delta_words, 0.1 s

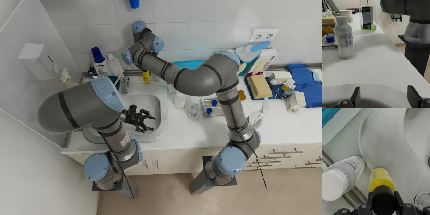R -119 862 831, 1 100 0, -61 0 -79, 33. L -56 947 461, 93 34 -13, -13 0 -99, 69. Camera 1015, -1 85 52, 100 1 0

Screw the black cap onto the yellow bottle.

R right 1 down 4 away 13 tipaway 0 close 33 L right 0 tipaway 0 open 1
